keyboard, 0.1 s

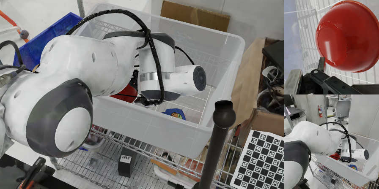R -50 841 640, -60 69 40, 56 72 -41, 89. Camera 907, 0 80 60, 100 0 0

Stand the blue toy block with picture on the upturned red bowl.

> d1 r3 s1 x1
